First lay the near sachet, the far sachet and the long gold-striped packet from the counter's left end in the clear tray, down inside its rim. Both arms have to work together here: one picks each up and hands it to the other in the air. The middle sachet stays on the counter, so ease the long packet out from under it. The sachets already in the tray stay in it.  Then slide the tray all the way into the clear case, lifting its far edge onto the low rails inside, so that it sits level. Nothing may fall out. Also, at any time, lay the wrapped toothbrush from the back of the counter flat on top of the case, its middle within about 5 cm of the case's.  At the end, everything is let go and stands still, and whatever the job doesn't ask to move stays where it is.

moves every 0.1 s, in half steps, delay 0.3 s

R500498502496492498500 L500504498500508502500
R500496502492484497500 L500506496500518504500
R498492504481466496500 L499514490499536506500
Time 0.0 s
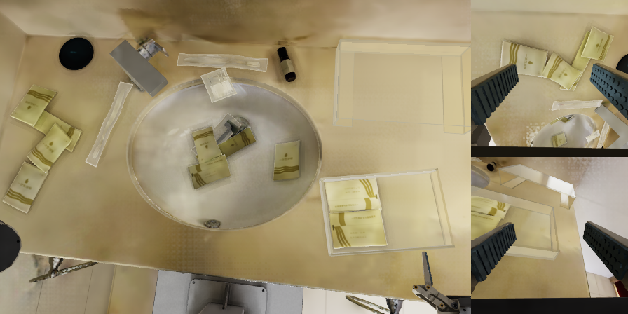C576 R577667249507535593595470505076e570628112 L359655290504597525512475596076e392626248

R498488504473452493500e789398575 L500520484499552510500
R496486504469442489500e774340622 L498524482499558512500e495516490
R501486506469438489500 L498526482499562512500e497514490
R503484506469440489500 L500526482499562510500
R507484505469442487500 L498528480499562512500
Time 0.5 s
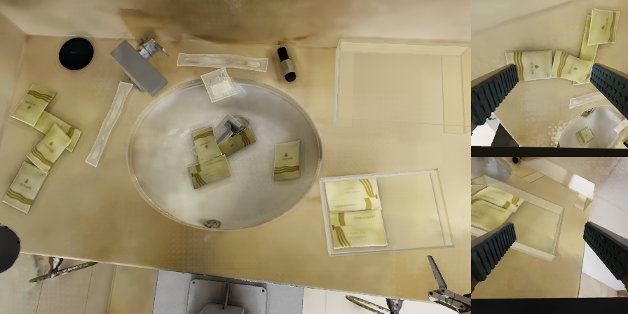C576 R577665249478553582586472542076e611609126 L359659287505597523550477584076e389630247

R507484505469440487500 L498528480499562512500
R505486506467440489500 L498530480499562512500e496518484
R509488505469444489500 L498532482499562512500e504514481
R507488505473448491500 L502532482497562512500
R504492504481464492500 L500532480497564512500
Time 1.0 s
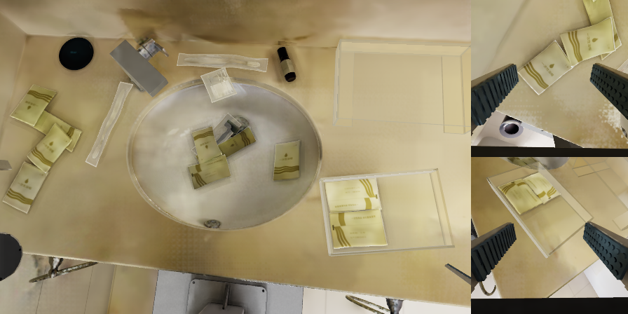C576 R577661250447575539546487588076e636563168 L359667282507598519591486539076e385637243

R504496504487478495500 L498534480499564512500
R502498502494490499500 L496534482499558512500e509516475
L498532482499556510500e518508476
L503522486499540506500
L499512490498522504500
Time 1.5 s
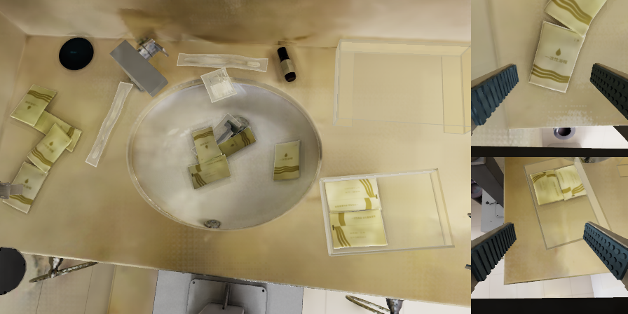C576 R578659251444582510518500598076e628548195 L358676278505599514598498480076e384642238

L500506496500510502500
Le514494499
Le514492501
hold
hold
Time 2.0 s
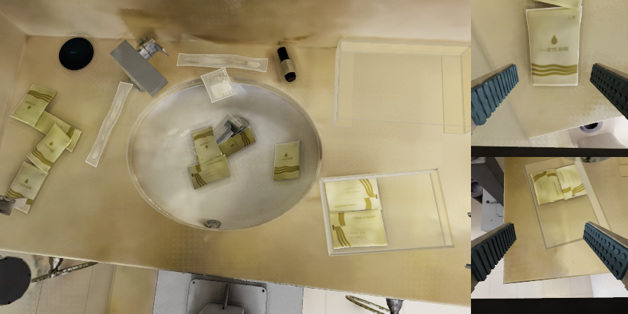C576 R578659251444582510518500598076e628548196 L358679276504599513592501460076e385644234

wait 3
L502510500
L502522500500498500500
L502528498
L502532496
L502528496e514500482
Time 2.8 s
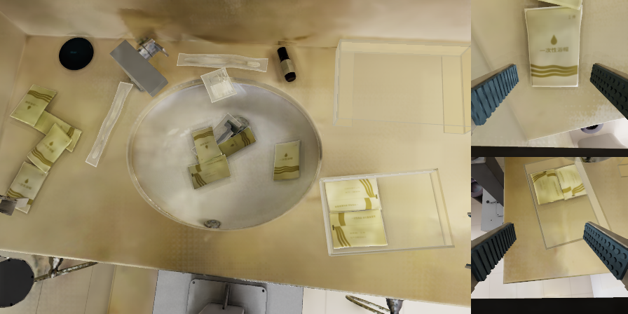C576 R578659251444582510518500598076e628548196 L359681276504599513592501461076e387644233

L502522498e515498488
L502512500498498500494
L500502498498498500494
L500500500500500500495
hold
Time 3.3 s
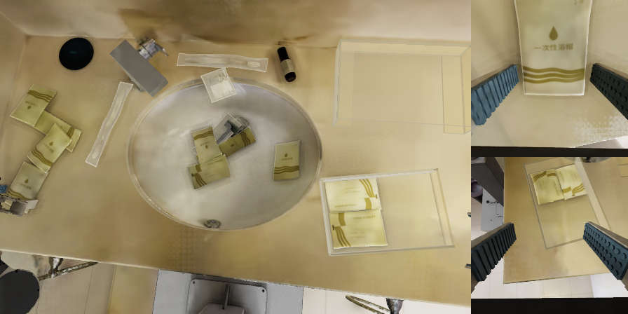C576 R578659251444582510518500598076e628548196 L359687275504599512592501461076e389645229

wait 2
L500500500500500500493
L500500500500500500493
L500500500500500500493
L500500500500500500504
hold
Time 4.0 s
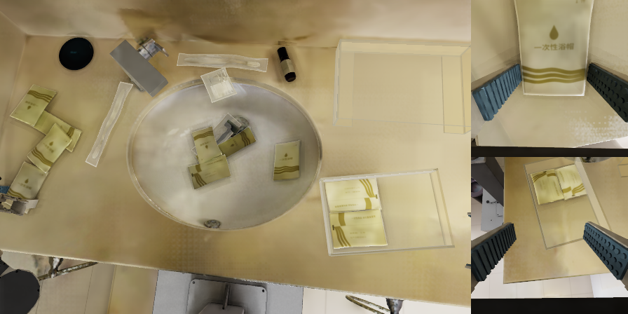C576 R578659251444582510518500598076e628548196 L359687275504599513592501462071e390645229

L500498500
L500496500
hold
L500496500
L500496500
L500496500
L499492494
L497490490
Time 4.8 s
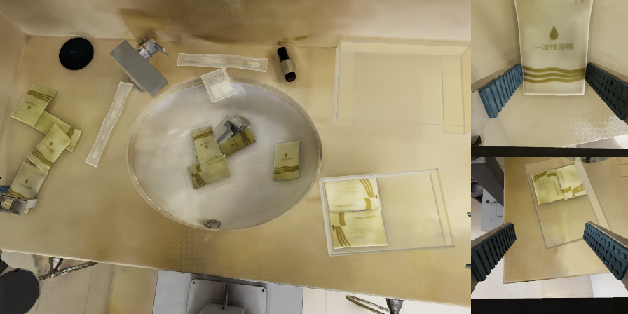C576 R578659251444582510518500598076e628548196 L359686275504599512592501462068e390645229

L497486490500500500490
L499484490
L500490496
hold
hold
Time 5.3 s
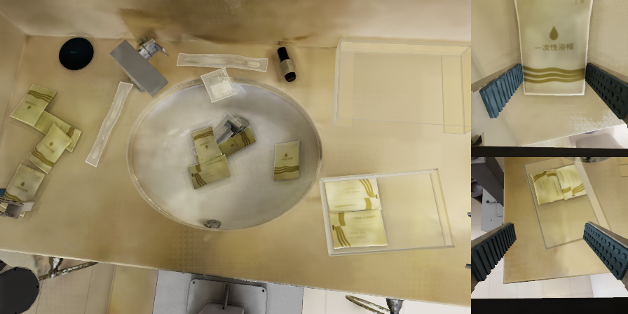C576 R578659251444582510518500598076e628548196 L359683273504599512592501462067e389644230

hold
R486500503502498500500 L504486498
R470498505504498502500 L510472497
R437496511506496503500 L533464505509516507490
R411494515511494505500 L553462511516532516490
R389494518513492505500 L572464513518542522490
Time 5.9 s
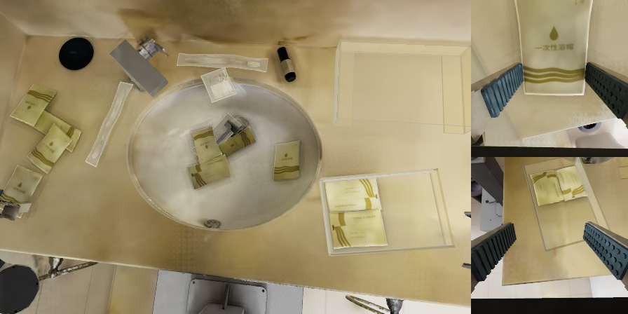C576 R575659251443582511517498598076e627548198 L360680272504599512592501462067e391644229

R374492521515492507500 L584464515523550526490
R369492520515490507500 L588468515523552528490
R371492519513490507500 L588470515523552528490e502528441
R371494519515492507500 L588472515523554528490e480534458
R369494518515492507500 L584472515523552530490
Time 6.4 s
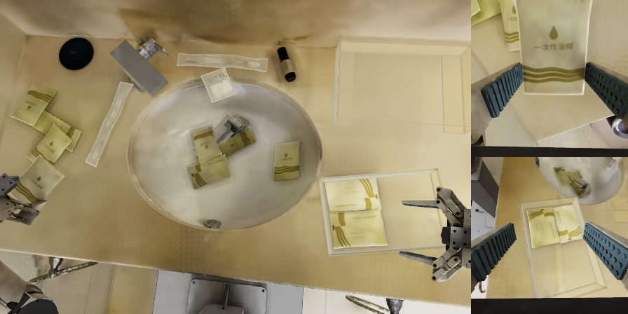C576 R545657257439577518511486598076e625552208 L379670277491594533566530431067e399644218

R369494516513490507500 L582476514523550526490
R369496518513490507500 L578478514521546524490e475522491
R367496518513490507500 L553486509514532517490e473518511
R367496518515490507500 L529490507509518511490
R367498518515490507500 L512496503505508506490
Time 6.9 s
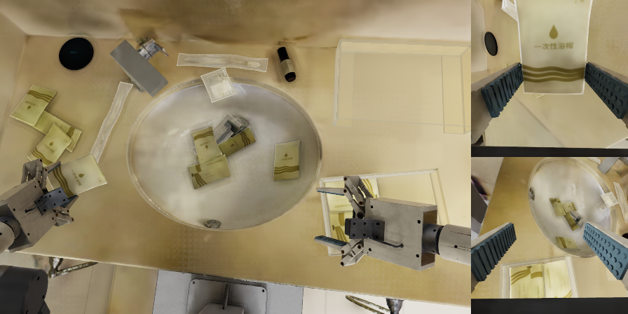C576 R510655264434571523504472596076e616566227 L402663281491582557518557420067e398650208

R367498518515490507500
R367496518515490507500e395534555
R369498518515490507500e392530545 Le493502513
R369500520515490507500 Le493502515
R367498518515492507500
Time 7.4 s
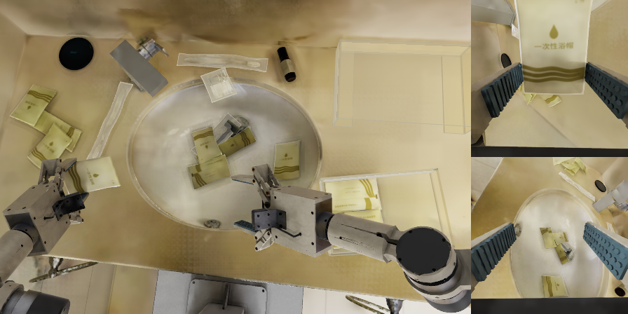C576 R474654270427563527497458591076e594582245 L406662281491579561509561421067e395652209

R367498520515492507500
R369500518515490507500
R383500516515490507500
R395498515513492505500
R429498509506496503500e435508493
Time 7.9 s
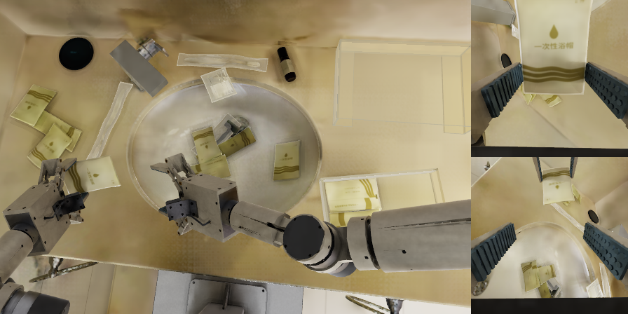C576 R439655276422555530493445583076e566591252 L406662281492579561508561421067e394652210

R458498504504498502500
R482500504
R496500498
hold
hold
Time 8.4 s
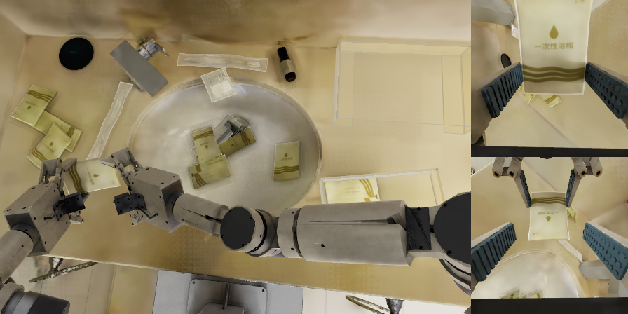C576 R423654279419551530491439579076e550595251 L406662281492579561509561421067e394653210

hold
R491512507500502498500
R481522514502506496500
R474528517502506496500
R470532519502504496500
R474526517
R479520512
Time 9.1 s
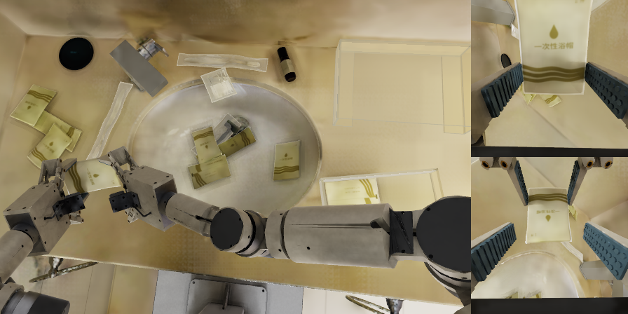C576 R419658282422553533492439579076e545596249 L406662281492579561509561421067e394653210

R488510505500500500477
R496502500500500500477
R500500500500500500483
R500500500500500500487
R500500500500500500488
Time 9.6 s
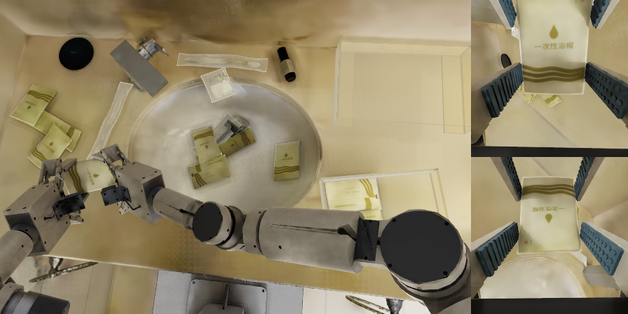C576 R415663284423553534492438578066e538600247 L405662281491579561509561421067e394653210

R500500500500500500488
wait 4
L502500500500500500514
L502500500500500500510
L500500500500500500508
hold
hold
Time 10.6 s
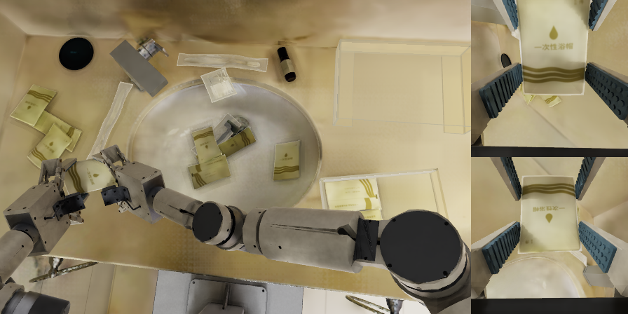C576 R415663284423553534492438578066e539600247 L406662281492579561509561421073e394652210

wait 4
R514502503 L501490492
R529502505 L503478486
R563504504496502498490 L487474495493490495500
R591504501494502499490 L471474507489478491500
R614502498490502497490 L450498541484462486500
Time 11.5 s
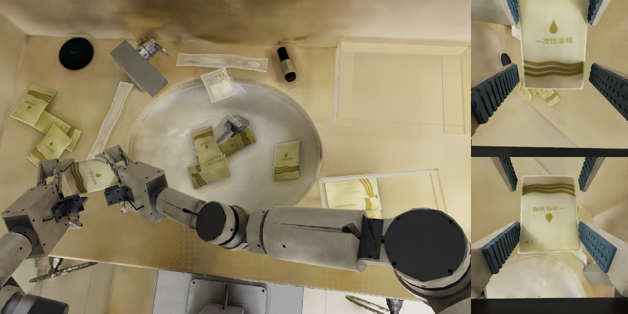C576 R418663285423553534492438578066e544599248 L406659280491579560509561421075e395651213

R628502493485502493490 L433522571478452480500
R634500492483502494490 L426530578476450480500
R634500492483504494490 L424530578476448480500
R634502492485504493490 L423534576476448478500
R632500490485502493490 L426536578476448478500
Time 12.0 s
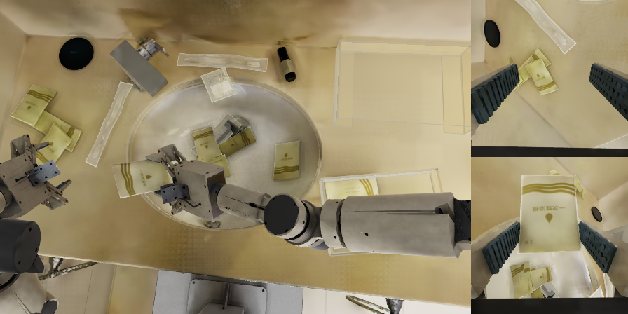C576 R448664282425560528491449585066e568591251 L391661292485590541546543422075e396642228

R632502490485502493490 L426536578476448480500
R634504492485504493490 L425536576476450480500e453424585
R634506490485504493490 L433534569478456482500e452418577
R632506490485504493490 L446530560480460484500
R632508490485504493490 L460518540487472489500
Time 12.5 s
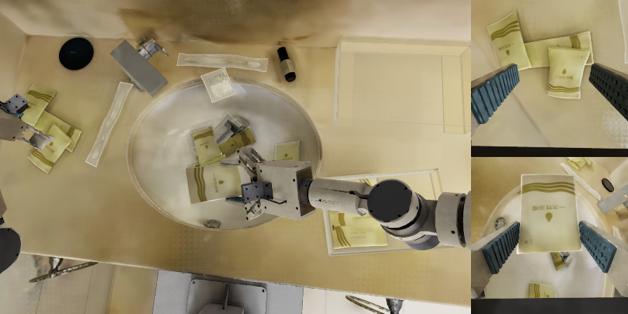C576 R484664279429568520490463592066e595579245 L371671314491599512585514449075e385627251

R632510490485502493490 L474510525493484493500
R632512490485502493490 L489506511498492496500
R632514490485504493490 Le506486501
R632516490485504493490 Le512488501
R632516488485502493490 L506500499
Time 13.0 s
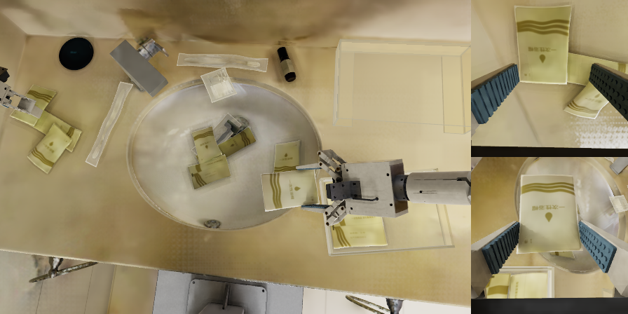C576 R519667275433574510490478597066e612569233 L361676324499600500595501469075e374613264

R630516489485502493490
R630518489485502493490
R618516490485502493490
R604514491487502495490
R570510493492502497490e511514493
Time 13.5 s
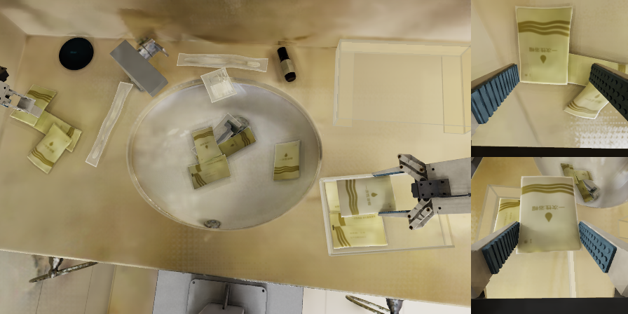C576 R555671271438578500491493599066e620567225 L362676324499600500595501469075e375611264

R540508496
R518502498
R504500500
hold
hold
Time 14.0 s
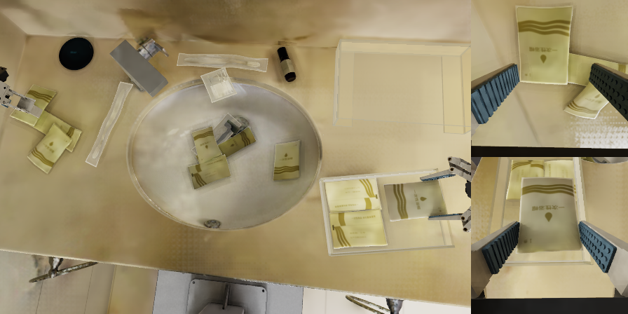C576 R571673269440580496493500600066e623569223 L362676324499600500595501469075e375611264

L501500506502500500482
L503498514506502499482
L506498516508502499466
L505500514508500499477
L505500514506500499466
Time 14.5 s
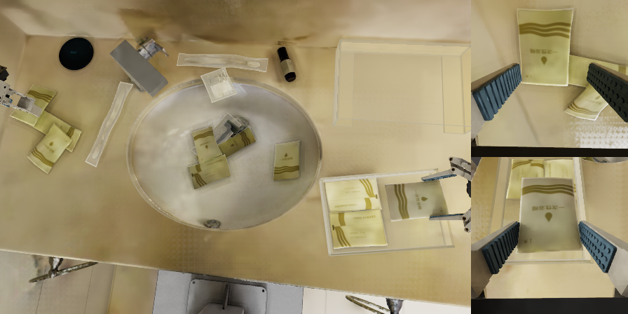C576 R571673269440580496493500600066e623569222 L362676325499600502595502468059e375612264

L504500516506502499478
L499504526514502499477
L494510537518502498489
L497518524512502499488
L497520510
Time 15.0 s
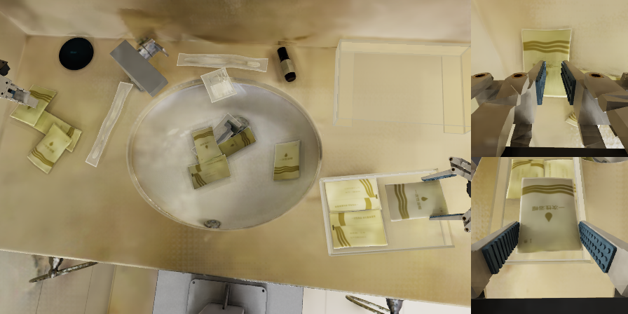C576 R571673269440580496493500600066e623569222 L363676331500599512595504468012e376613263

L498512502
Le508496497
Le510496497
hold
hold
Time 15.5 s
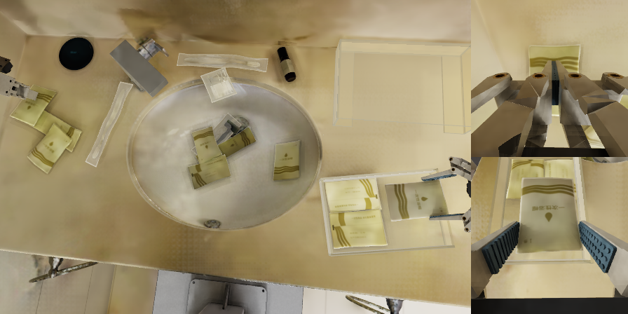C576 R571673270440580496493500600066e623569222 L361679334500599517594505467000e376616262

hold
hold
L500502500
hold
hold
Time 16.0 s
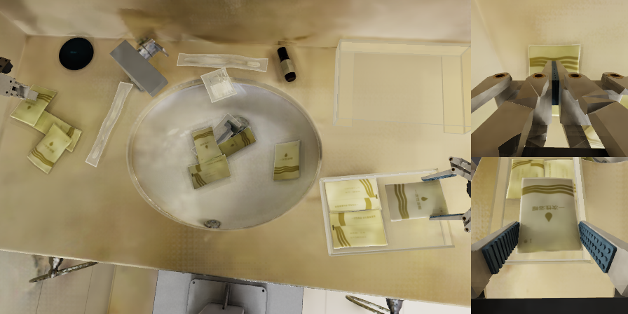C576 R571673270440580496493500600066e623569222 L362679334501599517594505467000e377615262

hold
L500506500
L500508500
L500504500
L500502500
L502502500
L504504500
L506504499
L506502499
hold
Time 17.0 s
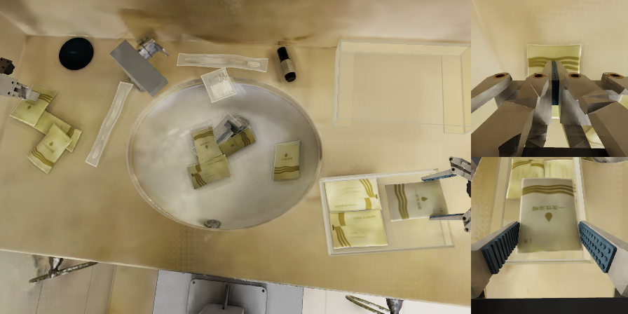C576 R571673270440580496493500600066e623569222 L362681334500599517594505467000e377616262

L502502500
L504502500
L506502499
L506502499
hold
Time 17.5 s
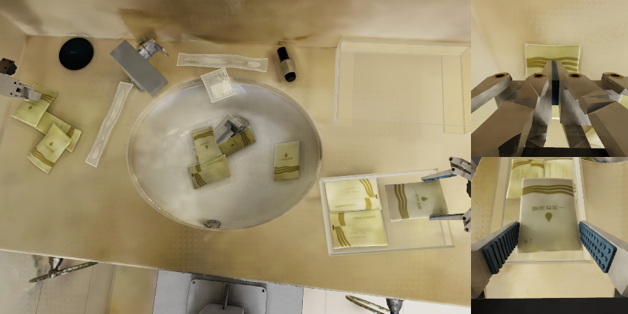C576 R571673270440580496493500600066e623569222 L363681334501599517594505467000e377616261

hold
hold
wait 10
L500490500
L500480498
L496482484494500501527
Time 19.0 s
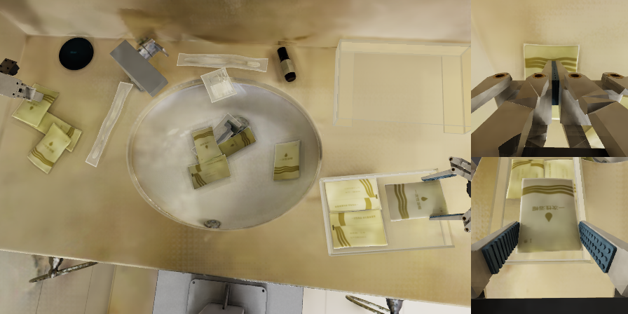C576 R571673270440580496493500600066e623569222 L364681334501599517594505467000e378616261

L493486473486500501527
L491488467484500502540
L490490463482500502536
L491492471486500501540
L494492479490500501528
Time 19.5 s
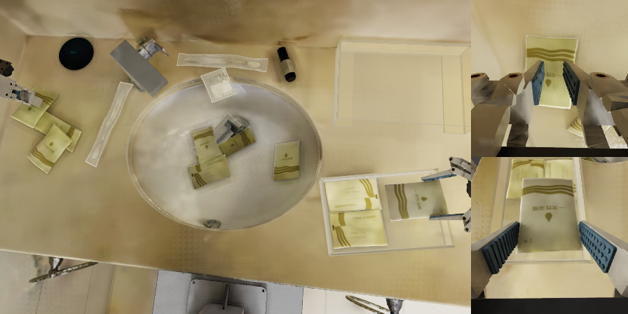C576 R571673270440580496493500600066e623569222 L363677328500600508594503467033e377613263

L497498488494500501514
hold
hold
hold
hold
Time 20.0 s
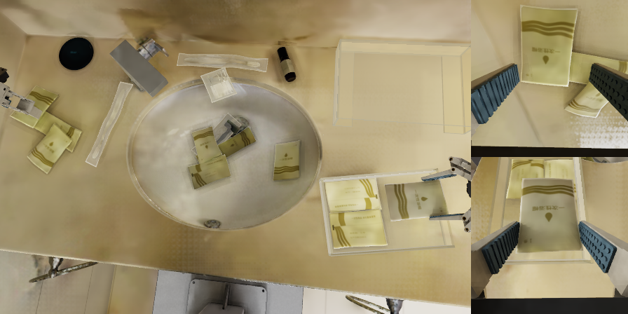C576 R571673270440580496493500600066e623569223 L361676323499600499594501467075e376611264

hold
R500514500 L494508501502504504500
R500526500 L490518499503508508500
R504534504 L489528495503510510500
R507540505 L490534497503510508500
R505534506 L496530496502506504500
R505526506 L498524498
R502514504500500500514 L502514498498500496500
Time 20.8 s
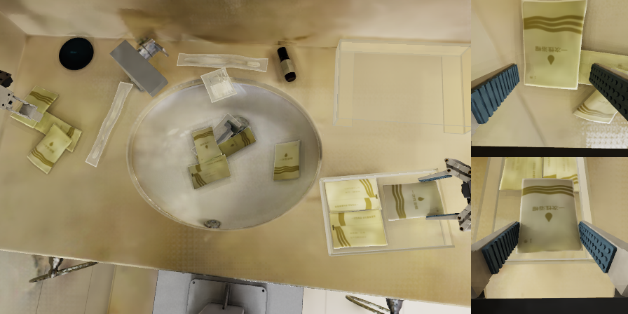C576 R572680270440580496493500600066e622573224 L359682323493600503592508461075e377615262

R500504502500500500511 L506504497495500492500
R500500500500500500509 L506500497497500492500
L504498498497500492500
L502500500498500496495
L500500500500500498495
